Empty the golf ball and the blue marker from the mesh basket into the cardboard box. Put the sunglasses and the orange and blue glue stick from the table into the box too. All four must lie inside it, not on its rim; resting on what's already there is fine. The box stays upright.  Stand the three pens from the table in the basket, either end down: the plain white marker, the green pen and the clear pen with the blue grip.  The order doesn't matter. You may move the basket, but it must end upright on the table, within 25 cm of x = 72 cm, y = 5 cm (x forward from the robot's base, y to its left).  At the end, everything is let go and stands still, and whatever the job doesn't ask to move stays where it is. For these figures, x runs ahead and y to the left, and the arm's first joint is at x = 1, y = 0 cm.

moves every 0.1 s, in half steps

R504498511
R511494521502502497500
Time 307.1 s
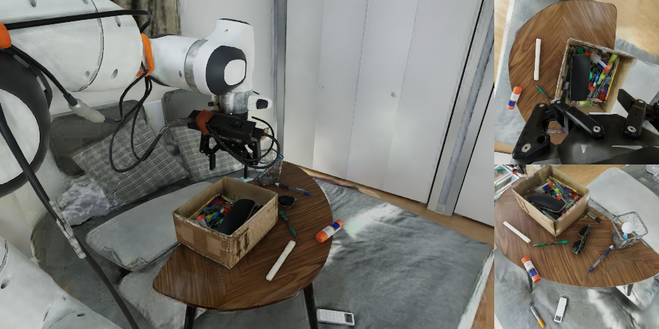C527 R486595414489599502407489534089e437519307

R526486552505504494500
R543476583507506490500
R558468615510510487500
R570464636509512484500
R579462648511512483500
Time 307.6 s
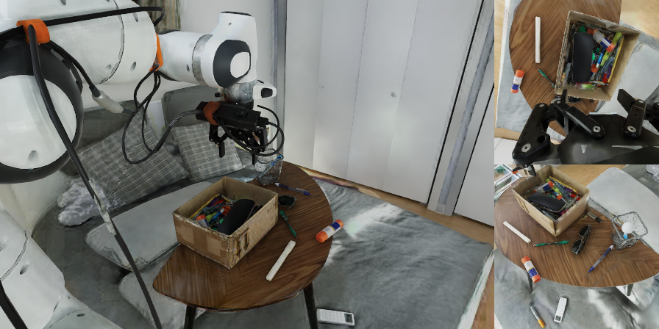C527 R493591428495599509408492537089e441519314

R581462655511512483500
R581462652511512483500
R579464648509512484500
R570468629508512486500
R561470614508510489500
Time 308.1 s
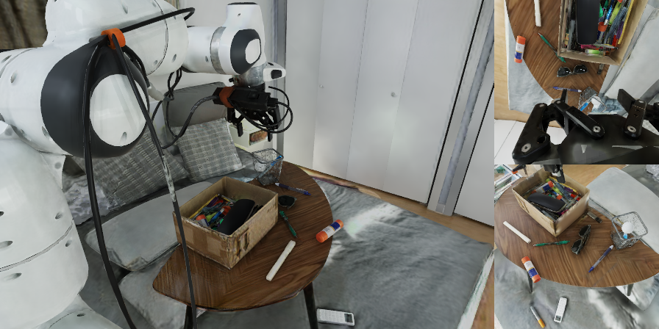C527 R505586451505599516410498543089e449522330

R546476588507508490500
R535480567505506494500
R522484544502504494500
R514486531
R510488520
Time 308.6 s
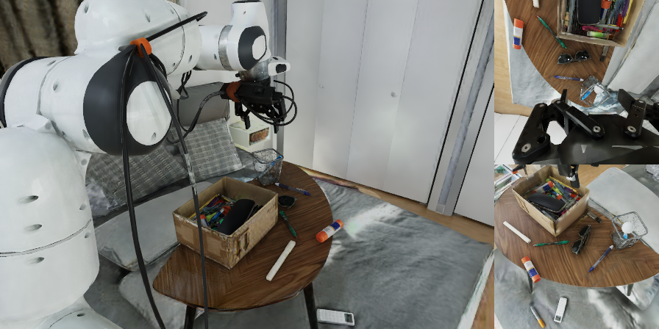C527 R509584460508598519410499544089e453525338

R506490515
R506492512
R506492509
R504496508
R502498504
